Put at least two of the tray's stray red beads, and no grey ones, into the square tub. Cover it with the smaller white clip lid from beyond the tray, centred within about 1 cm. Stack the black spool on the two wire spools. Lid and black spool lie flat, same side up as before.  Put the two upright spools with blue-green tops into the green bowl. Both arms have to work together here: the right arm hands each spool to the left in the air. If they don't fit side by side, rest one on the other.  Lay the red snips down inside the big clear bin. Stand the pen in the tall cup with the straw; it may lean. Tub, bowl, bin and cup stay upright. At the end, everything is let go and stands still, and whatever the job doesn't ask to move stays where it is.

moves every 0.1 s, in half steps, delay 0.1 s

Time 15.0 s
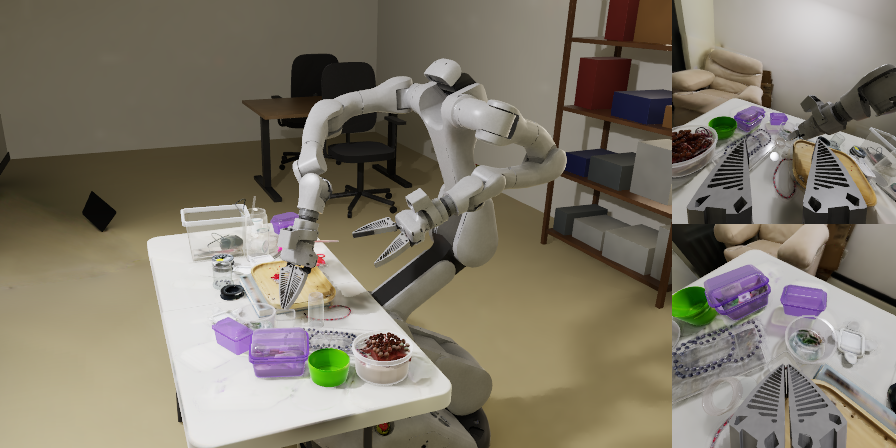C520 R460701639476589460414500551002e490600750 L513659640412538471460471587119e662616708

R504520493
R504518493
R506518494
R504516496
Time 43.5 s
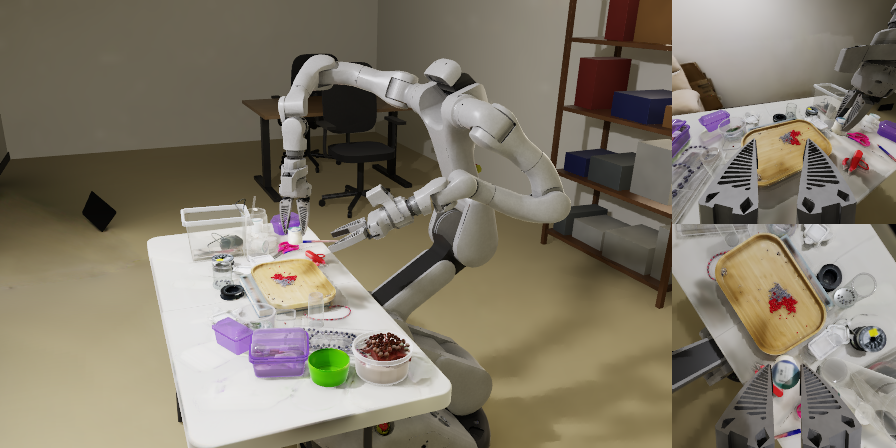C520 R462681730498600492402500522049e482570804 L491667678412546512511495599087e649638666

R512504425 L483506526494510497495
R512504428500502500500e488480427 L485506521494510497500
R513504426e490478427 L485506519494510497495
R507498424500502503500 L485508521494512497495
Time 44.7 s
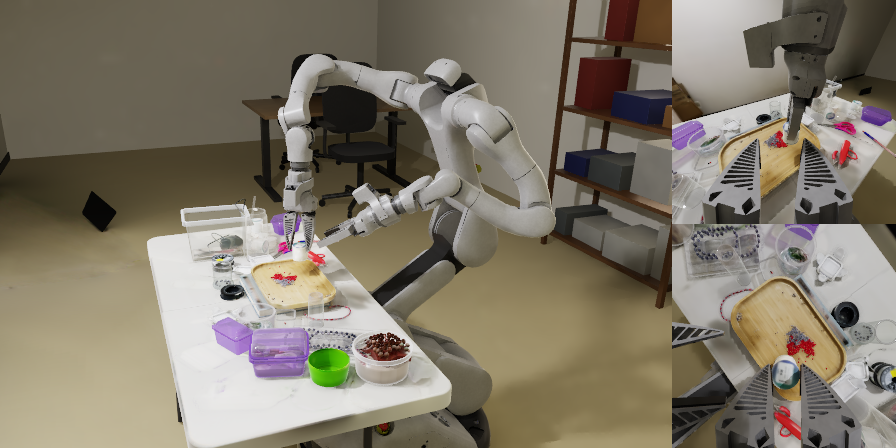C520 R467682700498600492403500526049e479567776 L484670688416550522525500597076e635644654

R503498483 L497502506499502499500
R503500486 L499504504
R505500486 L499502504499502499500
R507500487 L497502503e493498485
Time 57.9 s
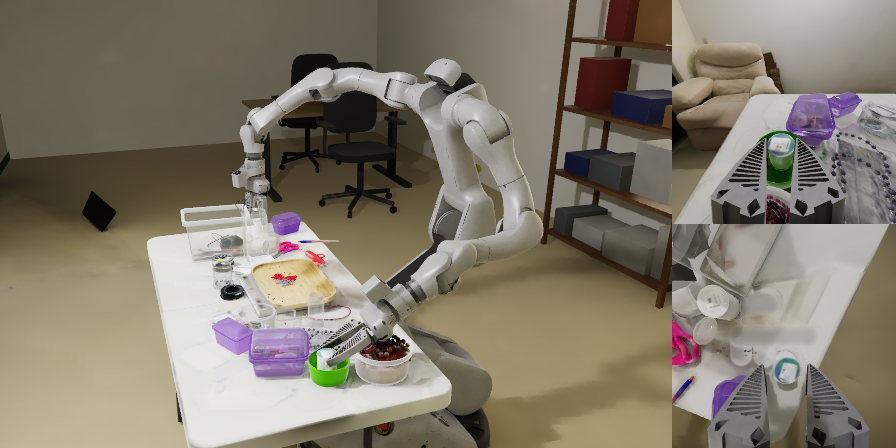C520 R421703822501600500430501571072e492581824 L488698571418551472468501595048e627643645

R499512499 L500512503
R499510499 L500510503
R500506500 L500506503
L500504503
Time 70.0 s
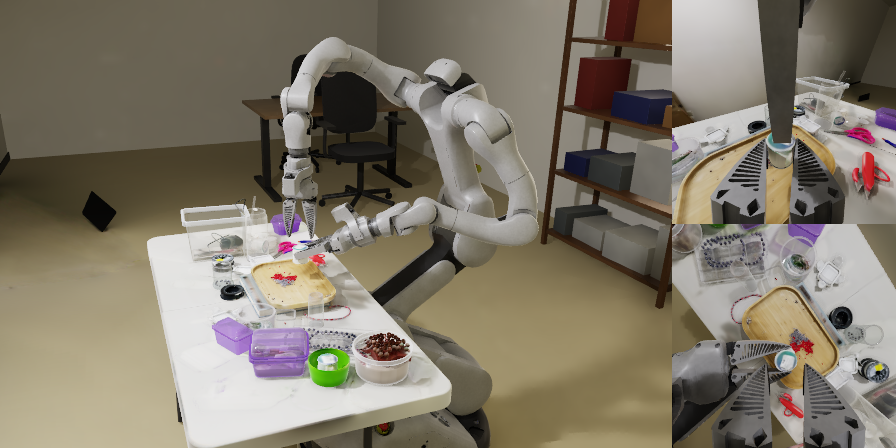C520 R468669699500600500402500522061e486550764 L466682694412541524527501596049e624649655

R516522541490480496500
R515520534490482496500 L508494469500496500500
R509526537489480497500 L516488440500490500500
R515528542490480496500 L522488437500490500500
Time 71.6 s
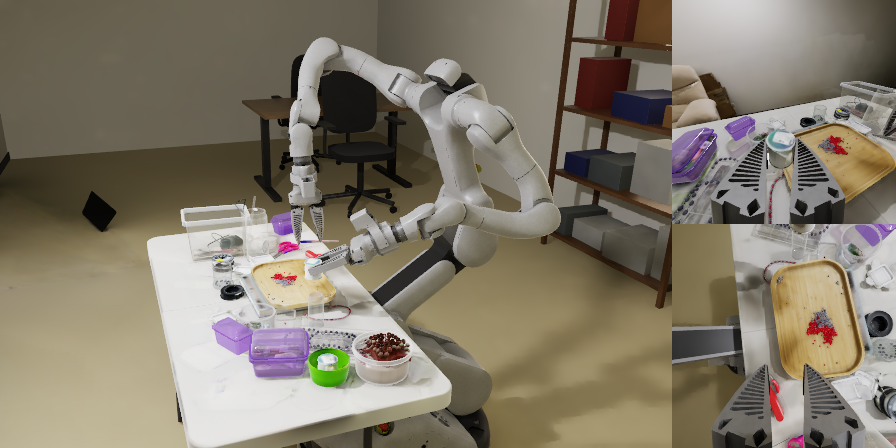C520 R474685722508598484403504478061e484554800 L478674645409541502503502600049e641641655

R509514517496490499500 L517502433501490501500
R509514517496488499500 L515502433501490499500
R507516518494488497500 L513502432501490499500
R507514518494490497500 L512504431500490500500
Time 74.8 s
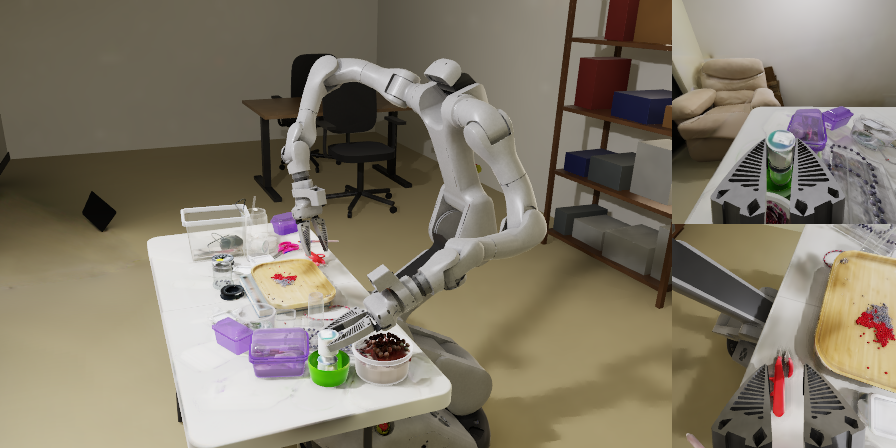C520 R479702742520594473421500439061e493570826 L489689573414542471468500595049e631643649

R503502503 L500496497
L500498497
hold
hold
hold
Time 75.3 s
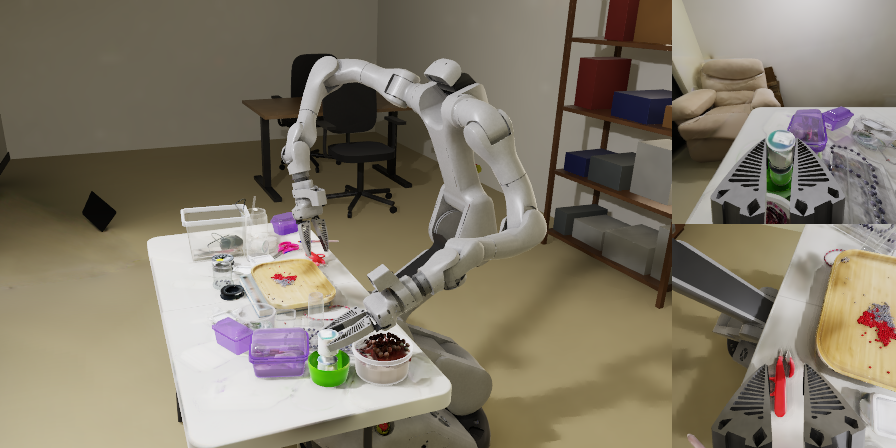C520 R480703743521594473421500439061e494571826 L489688572414542471468500595049e631643649

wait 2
R499504499 L501502499
R500510500 L501504499
R499512501 L500508500
R499512499 L499508501
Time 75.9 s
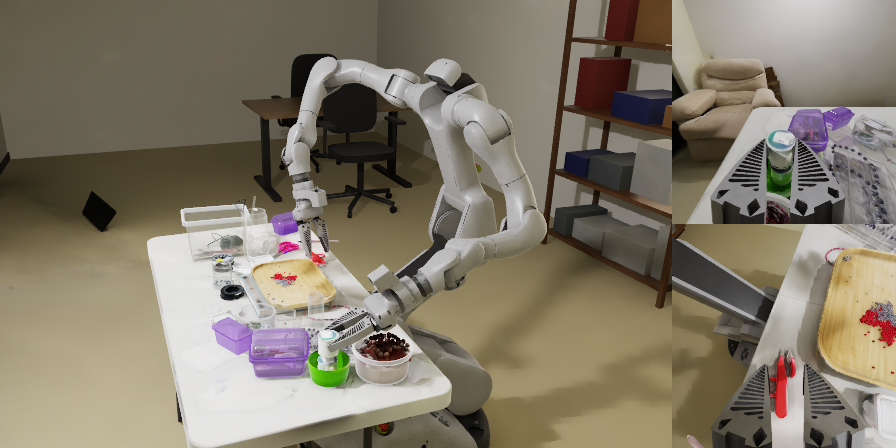C520 R480704743521594474421501439061e493572826 L489689572414542470468501595049e631643649

R497512497 L499508501
R499512496 L497508503
R499512496 L499510504
R499512496 L499508504
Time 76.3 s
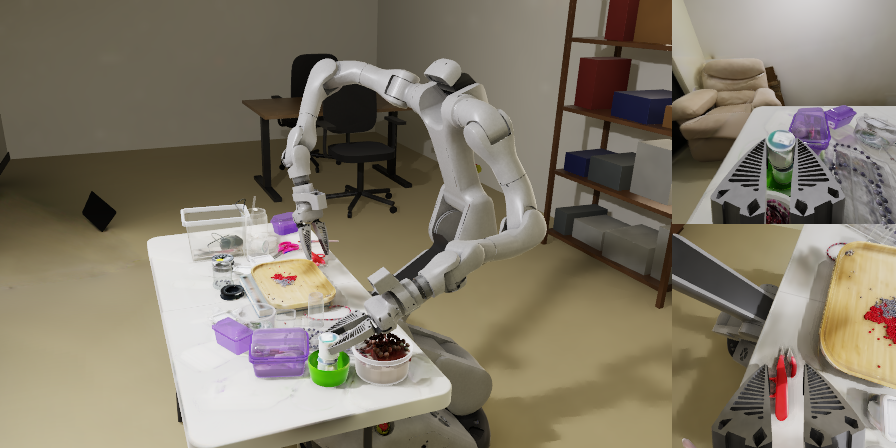C520 R480707743521594474421501439061e493573825 L489690571414542470467501595049e631643649

R499512496 L497508506
R499512496 L497510506
R500512497 L499510504
R500508497 L499506504
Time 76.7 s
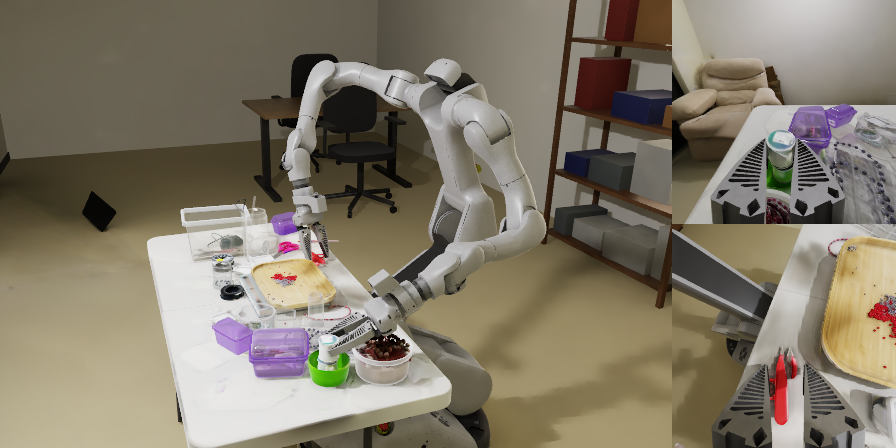C520 R480709743521594474421501439061e492574825 L489691571414542470467501595049e631644649

R499506496 L497508506
R496508496 L497510506
R497504497 L497508506
L497504506
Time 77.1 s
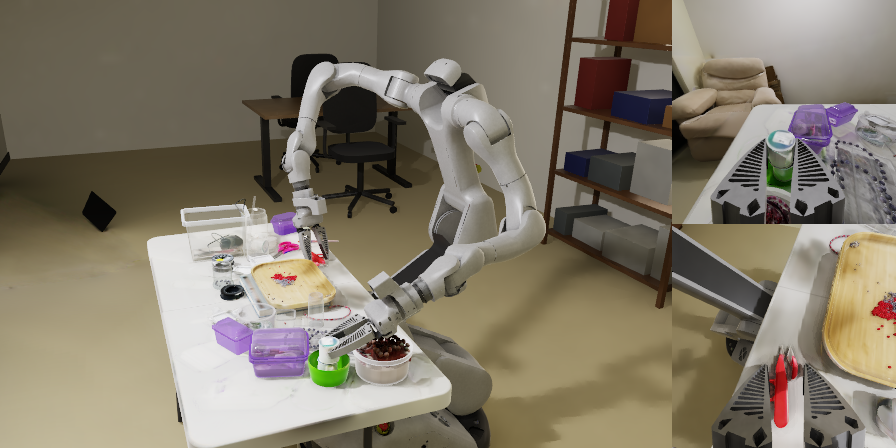C520 R480711743521594474421501439061e492575824 L489693571414542470467501595049e630644649

R499500496 L497502506
R499500496 L497502506
R499500496 L499502504
hold
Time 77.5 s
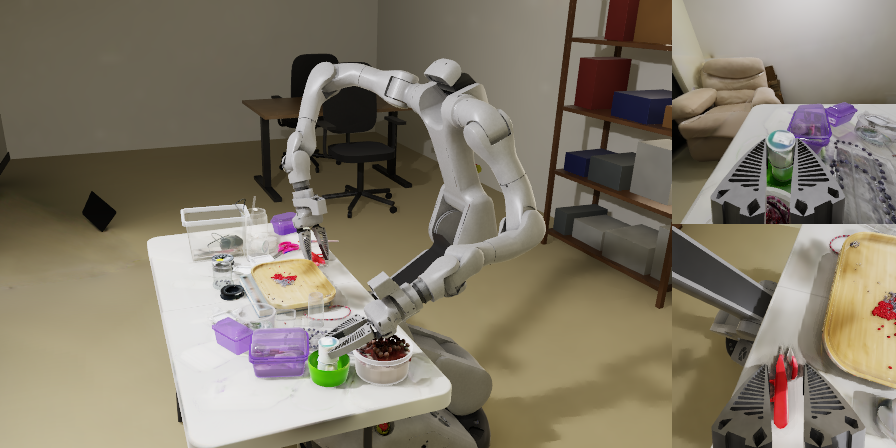C520 R480710743521594474421500439061e492575824 L489693572414542470468501595049e630644649

hold
hold
hold
R500500500500500500495 L500500500500500500515
R500500500500500500495 L500500500500500500515
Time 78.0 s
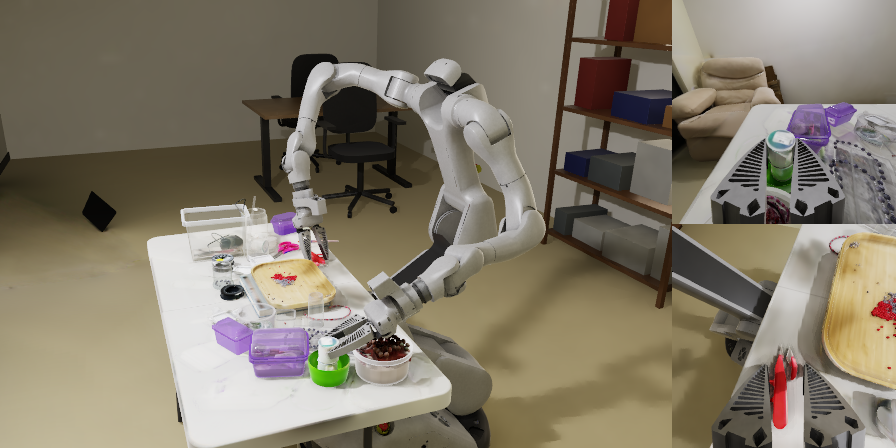C520 R480711743521594474421500439059e492575824 L489693572414542470468501595052e630644649

R500500500500500500490 L500500500500500500511
R500500500500500500490
R500500500500500500490
R500500500500500500490
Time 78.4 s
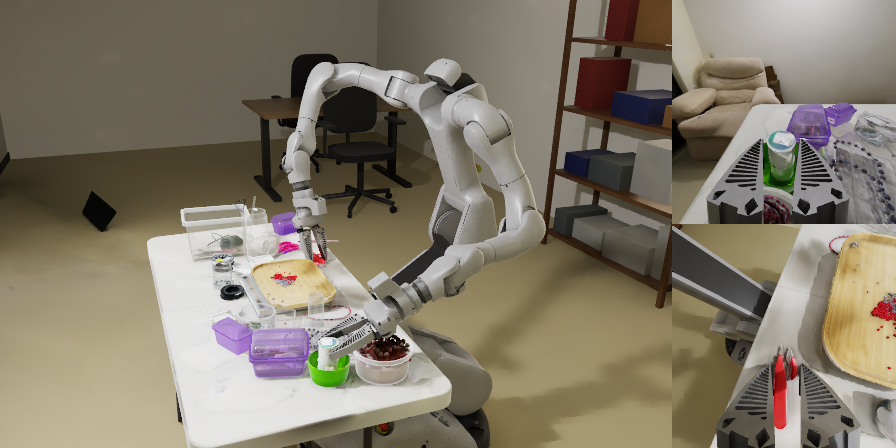C520 R480711743521594474421500439044e492575824 L489693572414542470468501595062e630644649

R500500500500500500490
R500500500500500500490
R500500500500500500490
R500500500500500500490
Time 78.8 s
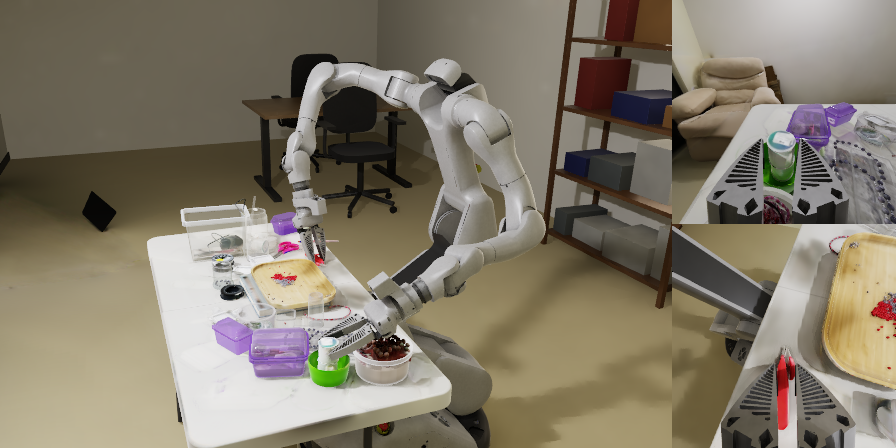C520 R480711743521594474421500439029e492575824 L489693572414542470468501595062e630644649

R500500500500500500490
R500500500500500500495
R500500500500500500495
R500470500500500500495 L510490504
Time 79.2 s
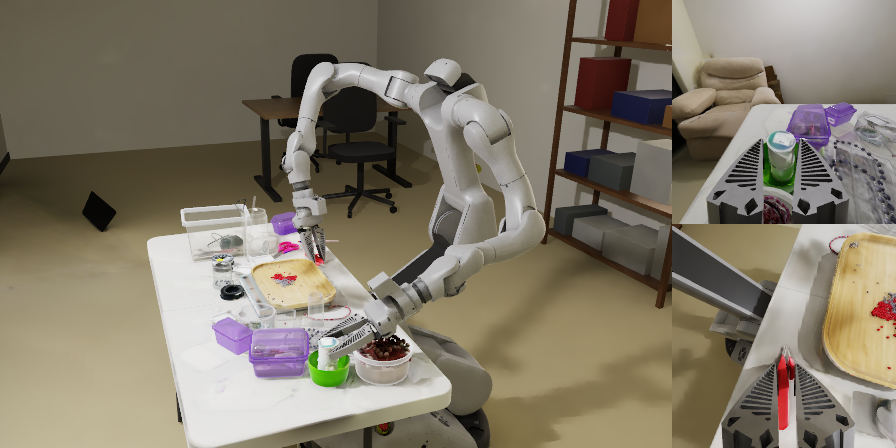C520 R480711743521594474421500439029e492574825 L489693572414542470468501595062e631644649

R499440501500502500505 L518480507
R494444503 L518484507
R482434507500516500500 L530476512501500499505
R475416515501528499500 L544462518501500499505
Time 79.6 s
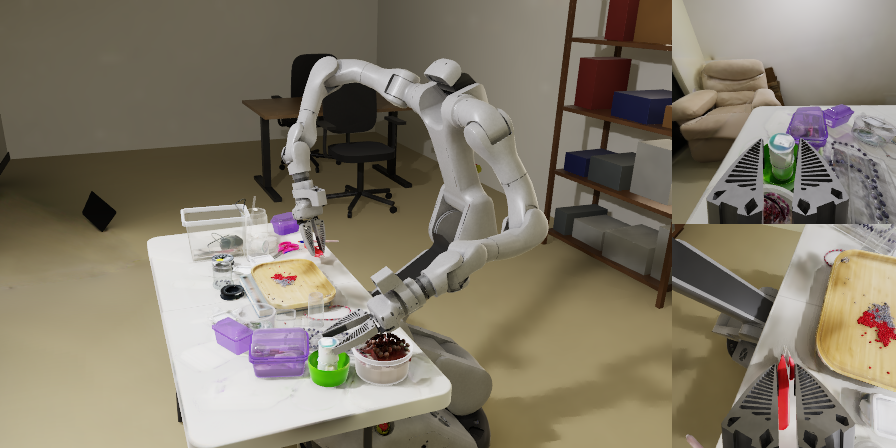C520 R480700743520594473419501442029e496571828 L492688573414541470468501595064e634643651

R465412513500534500500e553494554 L534464528501502493507
R463422515499534501500e552508550 L516474532503502489506
R476444513499526501500 L507480521503502489500
R478444512499526501500 L495484523503504486500
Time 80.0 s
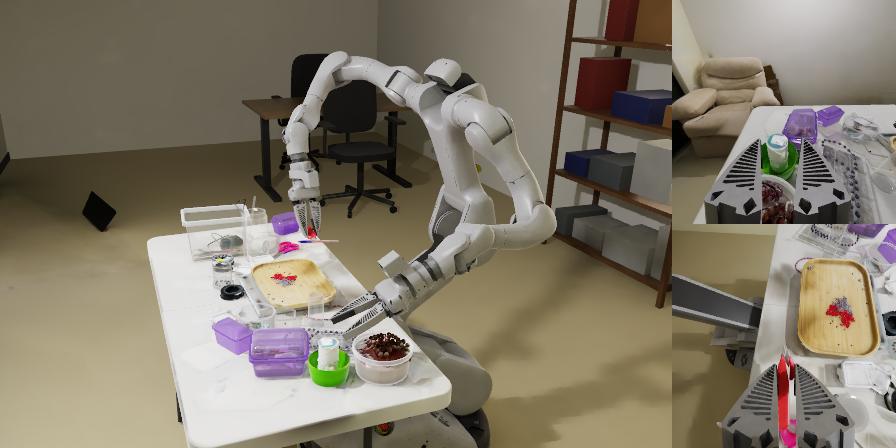C520 R473685746513594469408500460029e504569836 L496682578416546472469502595070e638640650

R475436515500532500500 L483484529504504482500
R475444512500526500500 L479480524503504486500
R475444512500526500500 L472484523503504483505
R476440516499530499500 L464490526504506479505
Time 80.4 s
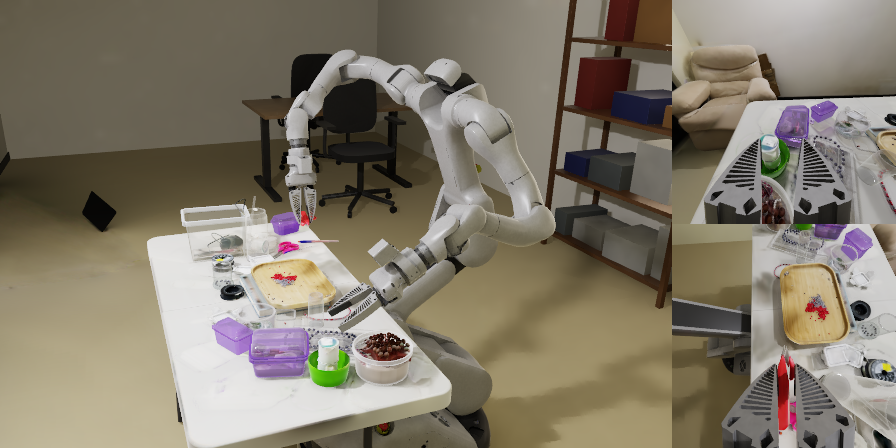C520 R469675749507594468402500478029e509569840 L493681583422557476472502596072e632639643

R479448513499526499500 L466484520503504483500
R478446512499526499500 L465482516501504484500
R475438515500532500500 L458486526503506480500
R475446512500526503500 L465486516503504483500
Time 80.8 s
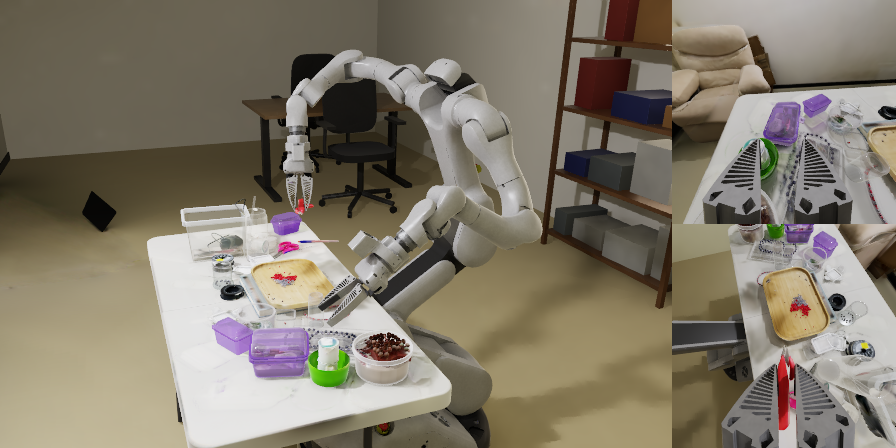C520 R464664752501594467400501499029e512569842 L486680590429568481477502597074e621636632

R470450513500526500500 L466482509501504482500
R463444515499534499500 L465488513501504476500
R472462515500524500500 L475488503497502480500e447406423
R468468516501524501500e497464494 L469480500497502477500e427396429
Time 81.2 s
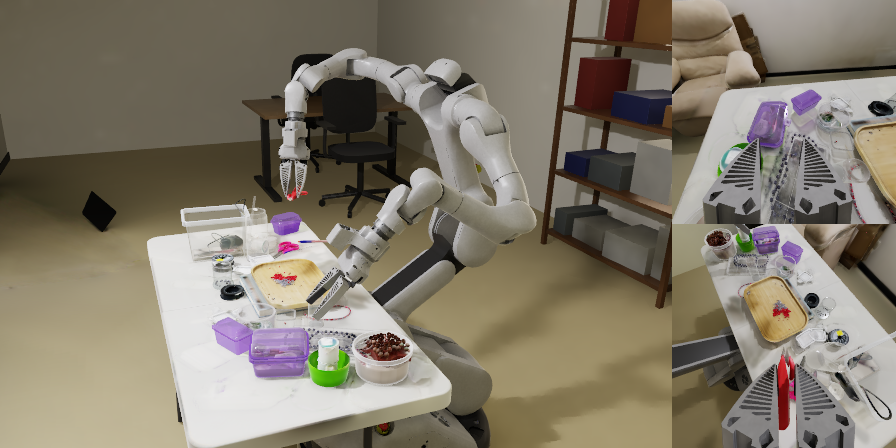C520 R458654755494594467401500517029e512566842 L479680597438577486481502598074e608622618

R455462515500534500500e491452489 L456476505500504477500
R431456519503538503500 L446464501500504477506
R431468519501538501500 L442462508500504477505e379392464
R437488522501536499500 L436452500498502482500
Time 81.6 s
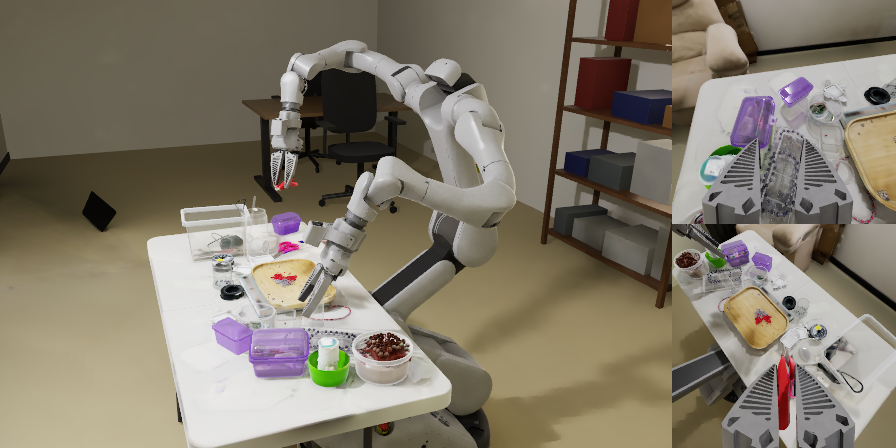C520 R447646757485594468409500541029e510559839 L473683605456589493487502599078e588604608

R437496519503536497500e477464475 L432446498501502484500
R434502517503534497500e474462469 L430456518503506486500e387402505
R427502515503532500500 L425454522501506490500
R429504512503532500500 L423458531503506494505
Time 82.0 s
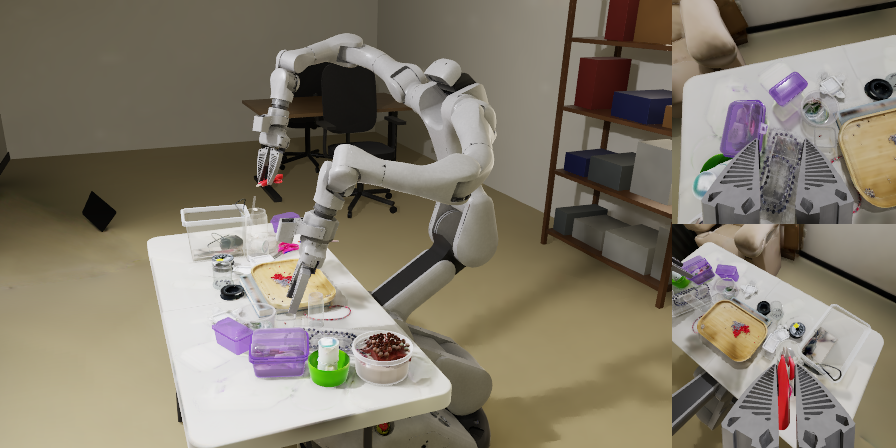C520 R433646760479594474422501563029e505554834 L463680608469595495490502599078e565588609

R431506511500532500500 L429474542504508493505
R431508511500530500500 L434484542503508494500
R432508510501530499500 L433486543501508496500
R431506508501530499500 L443502548501508499500
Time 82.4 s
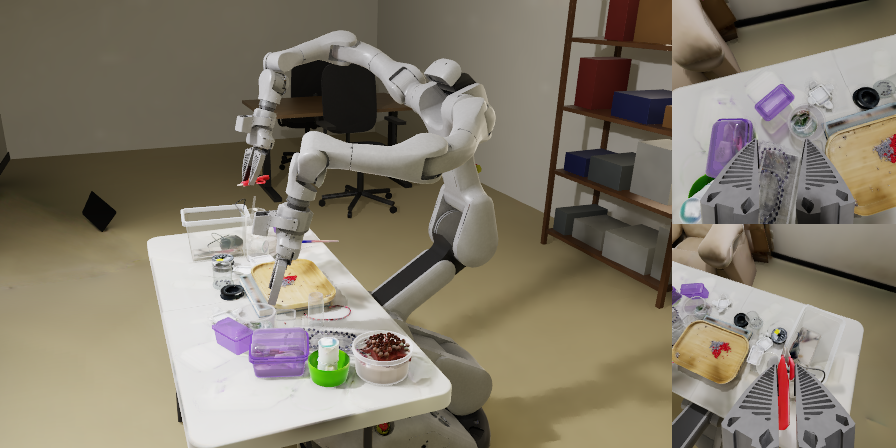C520 R419646762474594479438501579029e499551827 L451680616475597498495500600082e548578616

R429506510501532501500 L443504550501510501500
R429508510501532501500 L448516550503510503505e454482542
R429508510501532499500 L447520555503508506505e461484537
R446508506501524499500 L451506536500506508500
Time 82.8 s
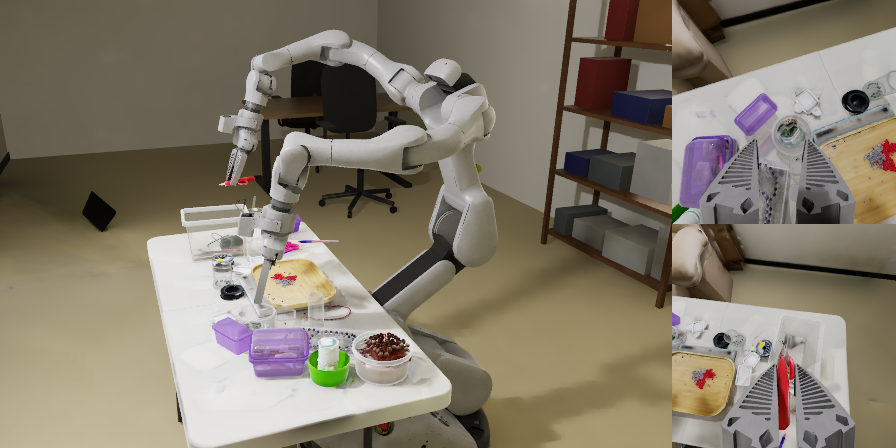C520 R404647764470594486458500591029e493551819 L441684626473596501502499600085e538575623

R455528504501518499500e473526465 L458510535500506508500
R452544501500518500500e471540466 L461520537500506508500
R453558505501520499500 L462528542502506507500
R470568502500512497500 L467530540502508507500e481506523
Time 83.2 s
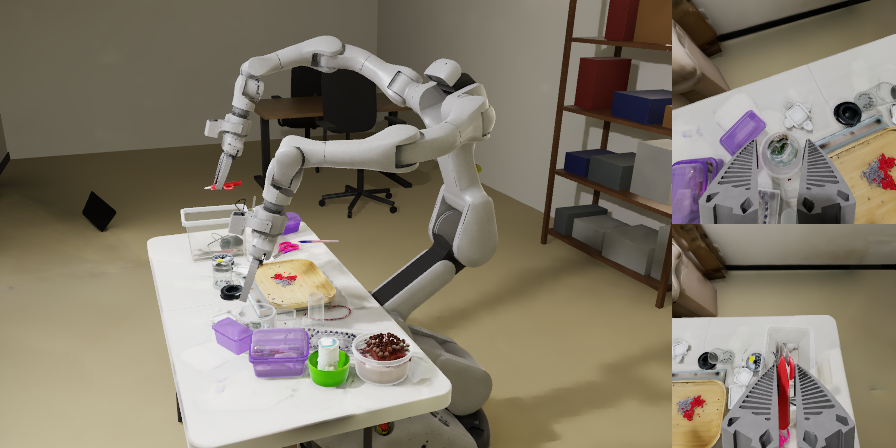C520 R394653765468594491471500596029e487556811 L432686633468595502506499600086e535576627

R483574497 L467530537502508507500e483506520
R490576496499502499500 L459518533502506510505
R491574494 L465524530500506508505
R494574494 L472536529502506507505
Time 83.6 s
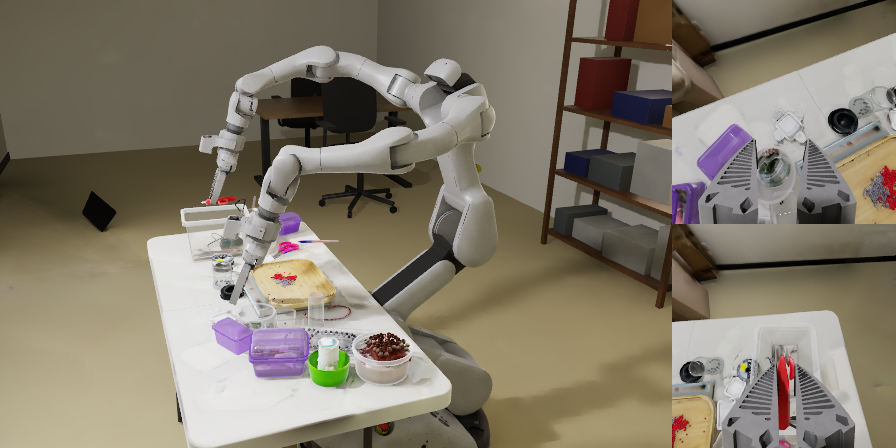C520 R390667764468594491474500596029e484564807 L425692639462593504511500599089e531578631

R494574494 L472538526502506507500
R494570494e491552489 L473536522500506506500
R499546496e494540492 L485524516
R503544506 L487522510501502504500
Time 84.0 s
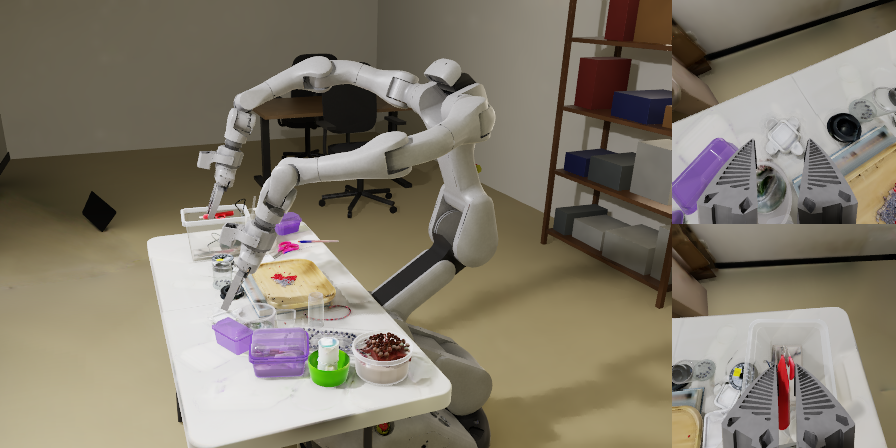C520 R389679762468594490473501596029e482571805 L420697643459591506515500599091e529581635

R497540506 L487524507500502506500
R497536497 L490528504
R499530496 L493522504501502501500
R499524496 L494516506
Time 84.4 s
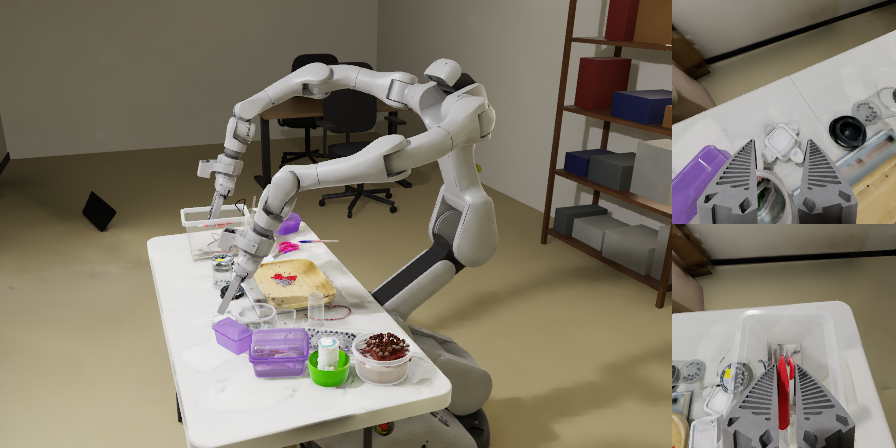C520 R388686764468594491474500596029e482575804 L417701643456590507516500599091e528584636

R499518496 L496514501500502503500
R499514496 L497514503
R499514496 L500514503
R500514497 L499512501
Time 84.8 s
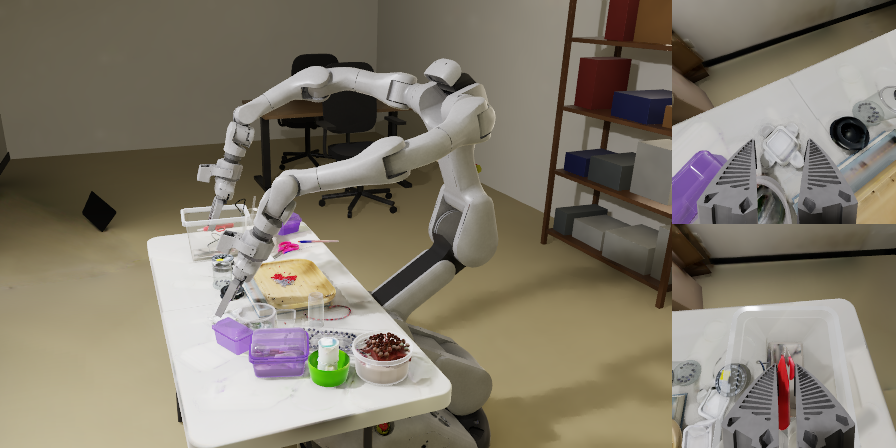C520 R388689764468594491474500596029e481578802 L416703644455589507517501599091e527585638

R500512497 L497512503500502500500
R499510496 L497510503
R501506496 L500506503
R501502496 L501504501
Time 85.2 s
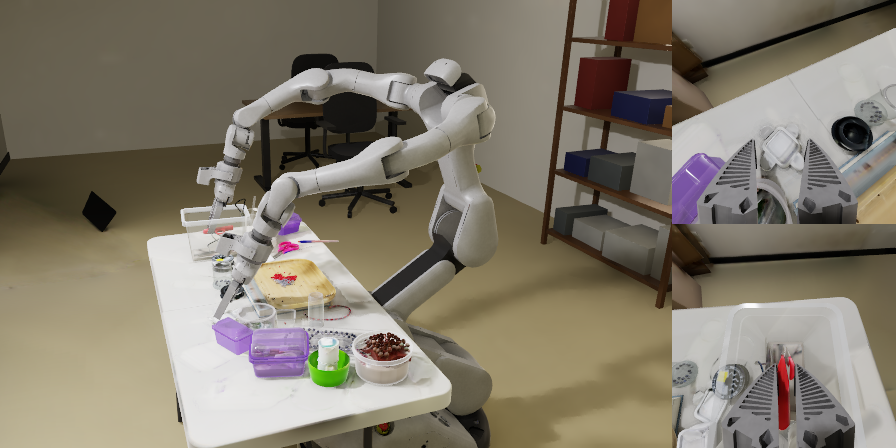C520 R387691763468594491474500596029e481579802 L415704644455589508518501598091e527586639

L501504501
L501504501
L501504501
L503504500
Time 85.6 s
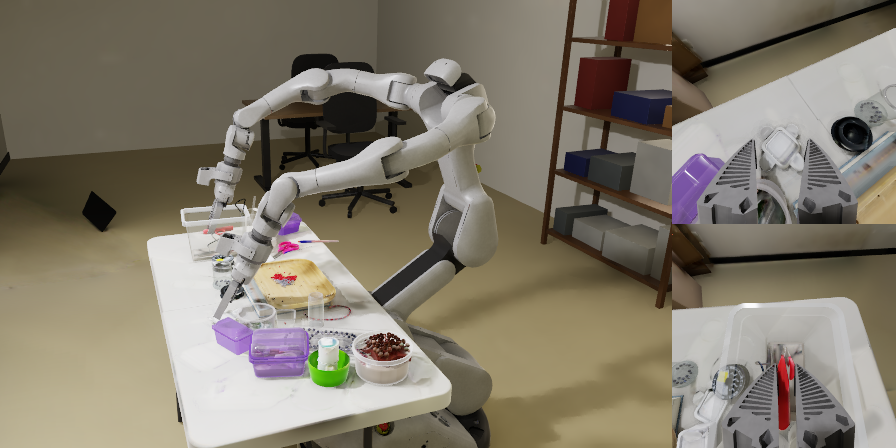C520 R387691763468594491474500596029e481579802 L415704644455589508518501598091e527586639

hold
hold
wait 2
R500506500
R500510500 L499502499
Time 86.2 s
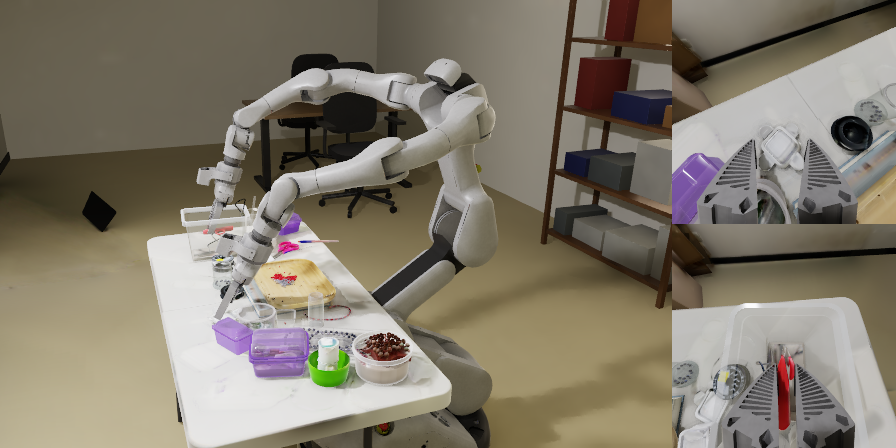C520 R387691763468594491474500596029e481579802 L415705644455589508518500598091e527586639

R497512500 L499502496501498501500
R496512499
R499512499 L499502499
R499510499 L497500500500498500500
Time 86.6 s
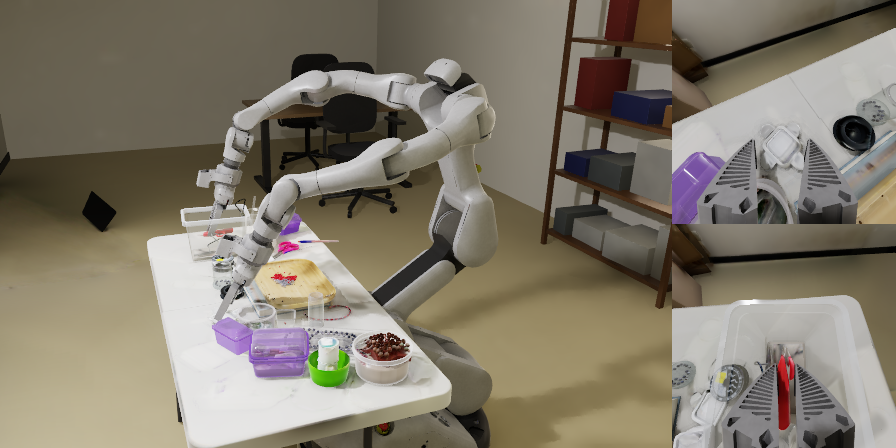C520 R387693763468594491474500596029e481581801 L415705643455589507517500599091e527586639

R497508500 L497504500
R497508500 L500508503
R499508499 L500512503
R499508499 L500512503
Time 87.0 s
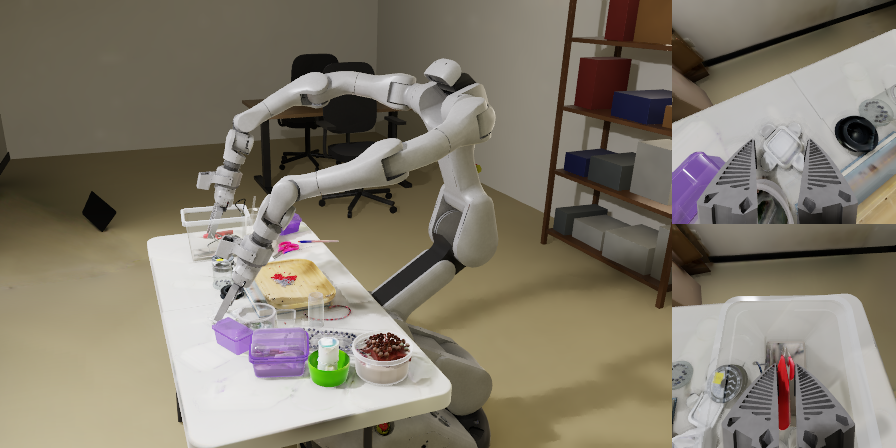C520 R387695763468594491474500596029e481582800 L415707643454589507516501599091e526587640

R496508499 L500512503
R496508499 L499512501
R499508499 L499514501
R499508499 L499514504
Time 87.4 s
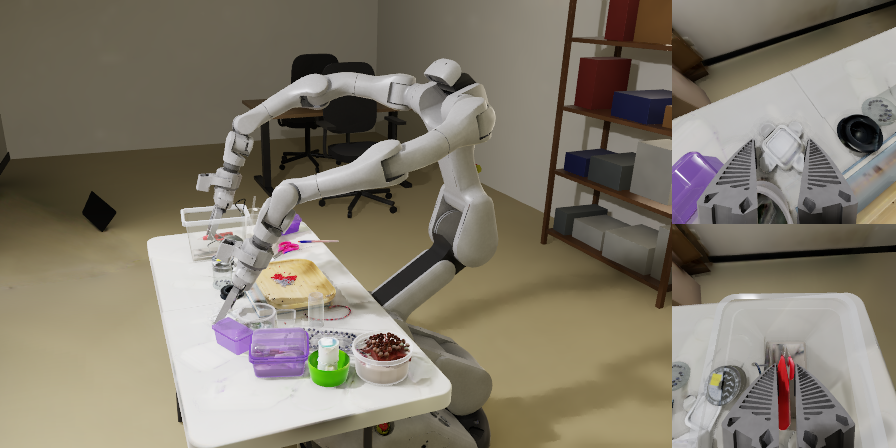C520 R387697763468594491474500596029e481583800 L415709643454589507516500599091e526588641

R499506499 L499510504
R499506499 L500508503
R497508500 L500510503
R499506499 L500508503
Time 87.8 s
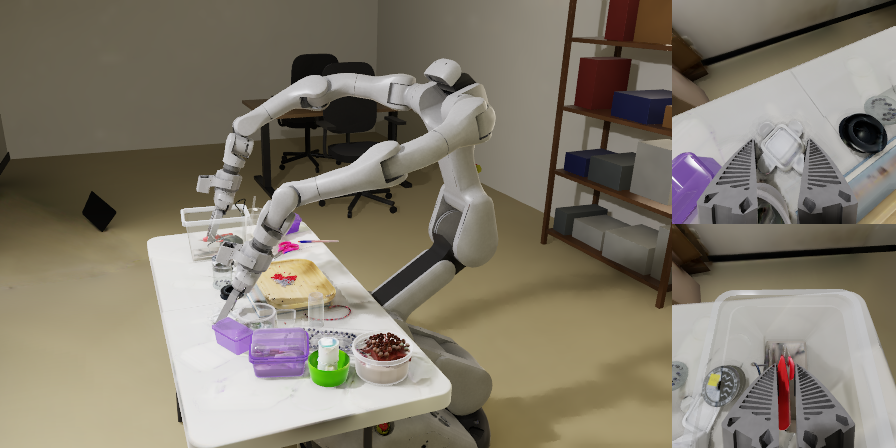C520 R387698763468594491474500596029e481584799 L415711643454589507516500599092e525589642

R500500500 L500500500
R500500500 L500500500
hold
R497498503
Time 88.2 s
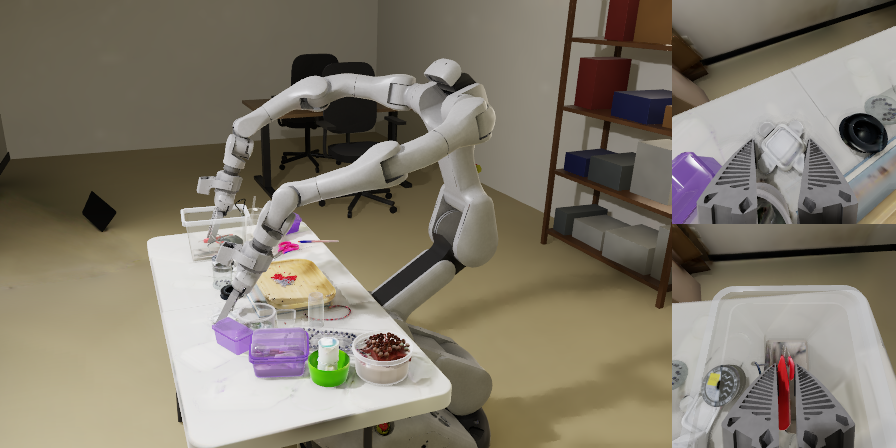C520 R387699763468594491473501596029e481584799 L415711643454589507516500599092e525589642

hold
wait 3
R500500500500500500514 L499498501500500500495
R500500500500500500514 L499498501500500500495
R500500500500500500510 L500498500500500500492
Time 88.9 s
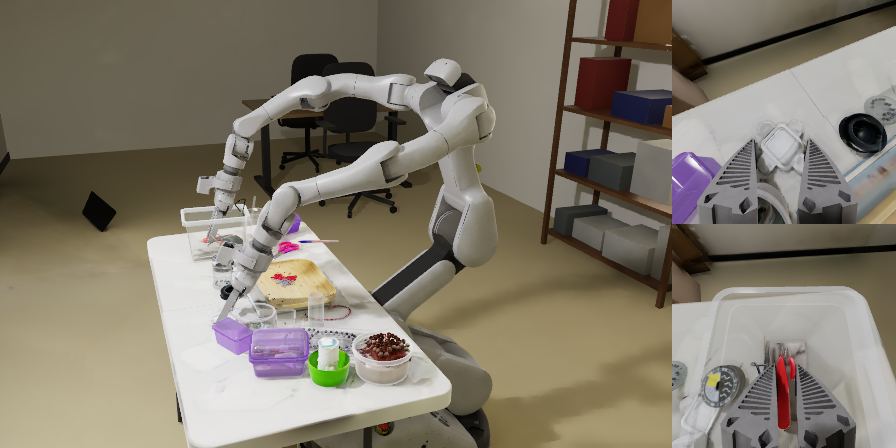C520 R387698763468594491473501596039e481584799 L415710643454589507516500599088e526589642

L501498499500500500492
L500498497500500500492
L500498497500498500492
L500498497500498500492
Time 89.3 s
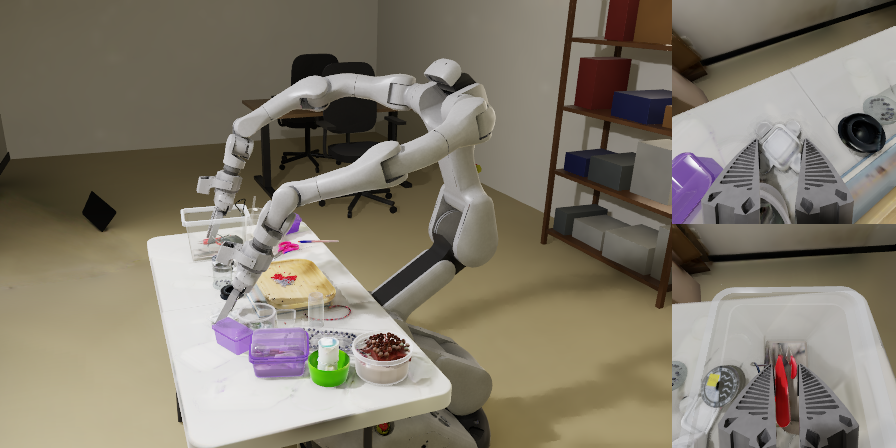C520 R387698763468594491473501596041e481584799 L415710643454589507516500599077e526589642

L500500500500500500492
L501500501500500500495
L500500503500500500495
R501482501 L503466500500500500506
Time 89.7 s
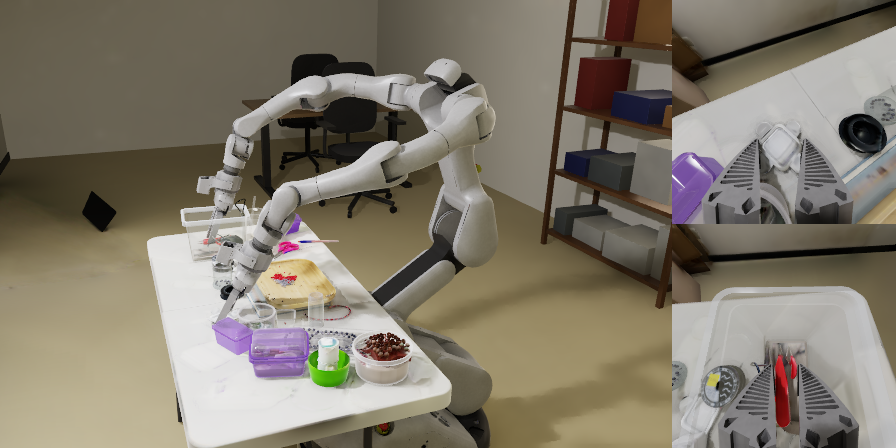C520 R387698763468594491473501596041e481583800 L415710643454589507516501599077e527588640

R504464501 L506432500
R509436503 L507406493
R514418503 L511400489500496500500
R513414504 L524432487500486497500
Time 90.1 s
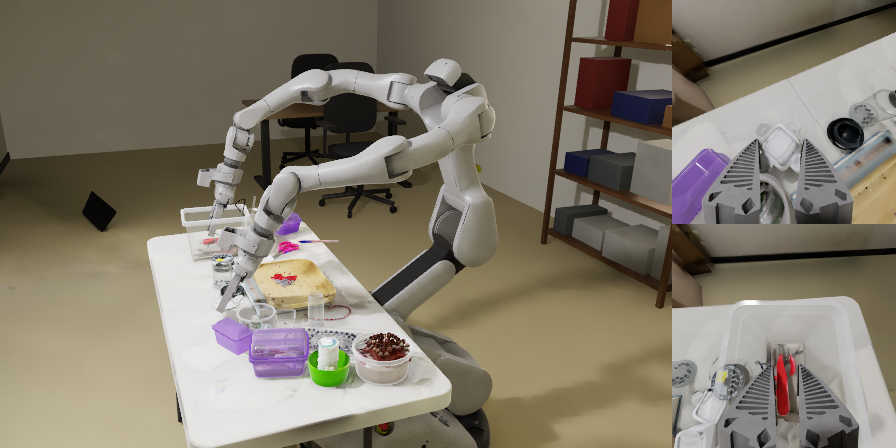C520 R388688763468594491473500596041e482577803 L417695644455589508515499599077e530583633

R513418504 L535466487499478496500
R513428504e509474522 L544490489500478494500e531524466
R513428504e510480521 L548502491501478493500e532532470
R514432511 L554514491503476491500
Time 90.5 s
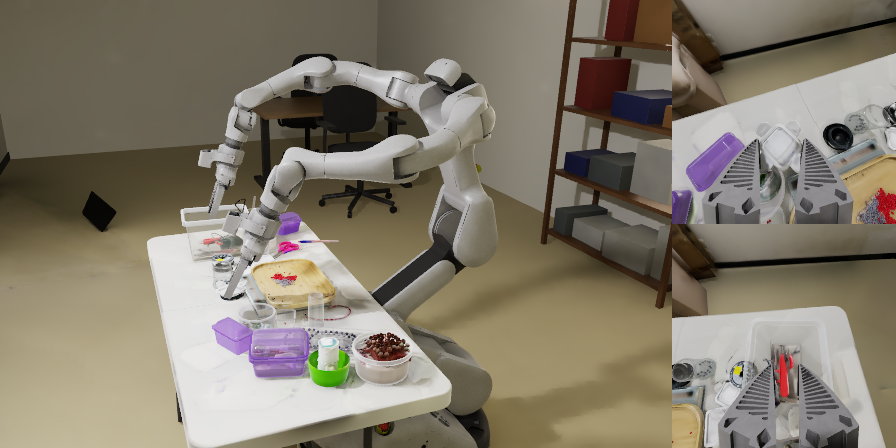C520 R390672764468594491473500596041e484569808 L424688641456590501499499600077e536583626

R514432511 L552514492501476493500
R511428511 L547508489501474493500
R513428518 L545506491503472494500
R513434521 L542504491501474496500
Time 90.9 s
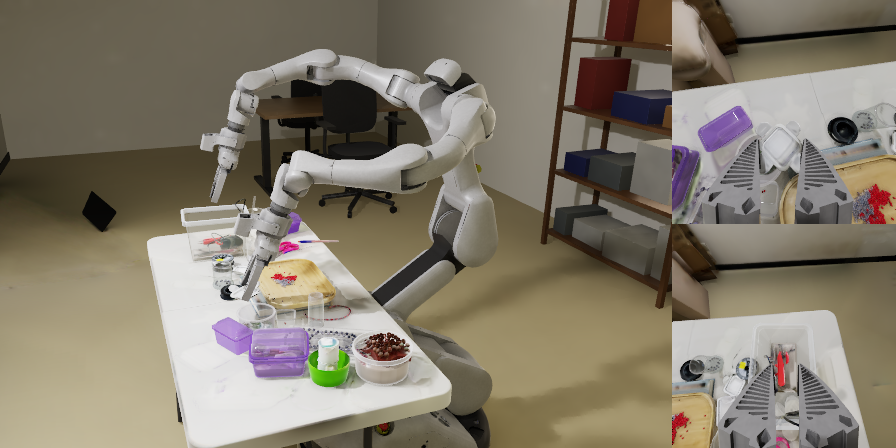C520 R392659767468594491473500596041e486564812 L434689640461592495480497598077e541588622

R512446534499498499506 L545504491501474496500
R511454549499498499506 L548504491503470494500e510452484
R508468566500498500512 L548502488501470493500e500416489
R507480571500496500510 L521466473499468501500
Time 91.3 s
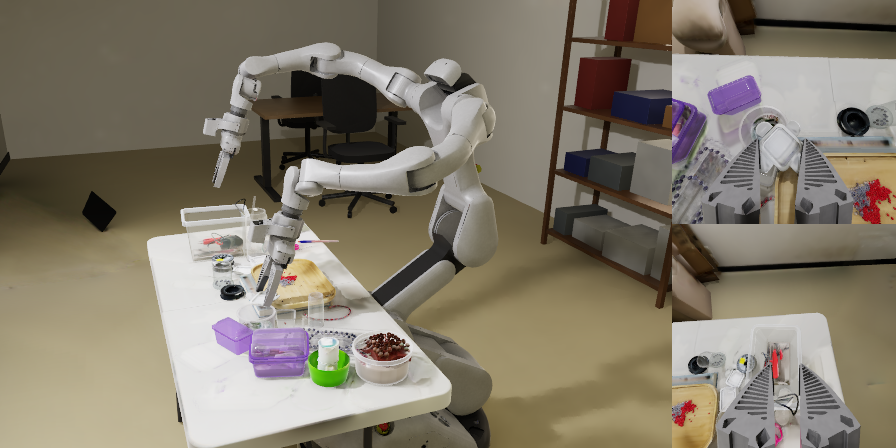C520 R393649777467594491472500596049e489561817 L447695640471595490462498592077e544584619

R511488566499496499505 L512462479500472503500
R511492566499498499510 L522476486500474500500
R510494571499498499510 L527482487500474500500e493436510
R511496563500498497506 L521480490500476500500
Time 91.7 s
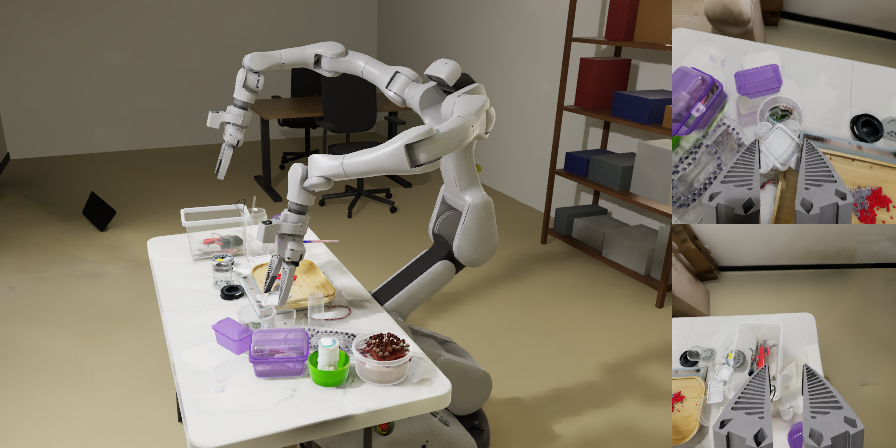C520 R394647791467594490469499595062e492560822 L456694637476596485445499583077e543572619

R508498541 L501476496500484503500
R506498531499498499510 L508494497500488500500e492474511
R506500534499498499510 L516506498500488497500e489476514
R508500532499500499506 L503496500500488500500
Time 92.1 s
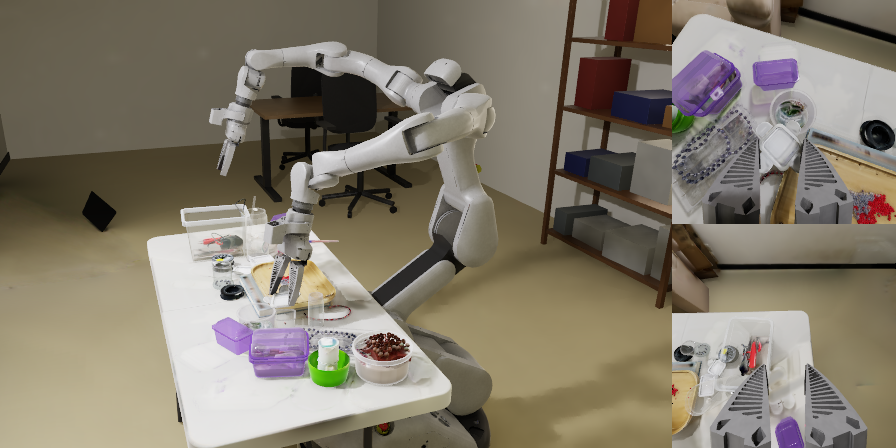C520 R395646799468594489468500595070e494561825 L459693636478596482436500577077e542566620

R506498528 L504498501500490500500
R506500523 L511504500499492499500
R505500518500498500500 L510506501501494499500e489480514
R504500515e507484504 L508506500501494499500e488476516
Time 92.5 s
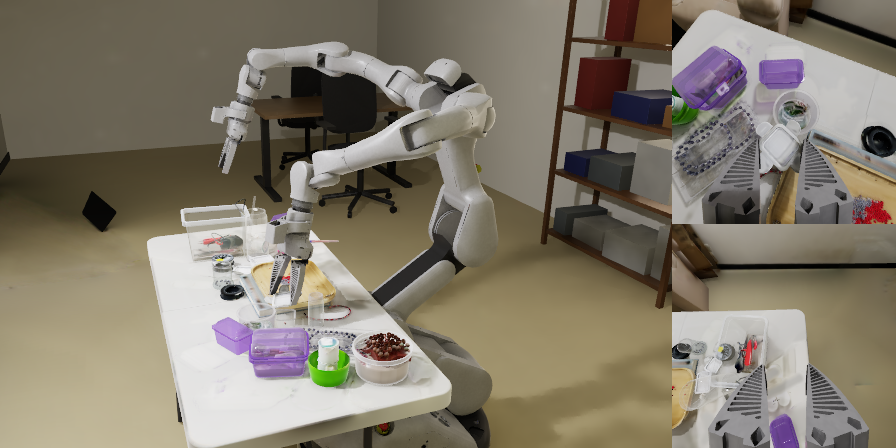C520 R395646804468594489467499594071e496560827 L462695636481597482431500573077e541565622

R504500510e506480500 L492490500
R496486501 L497494500499496501500
R496490501 L504502501500494500500
R500498508 L506502500
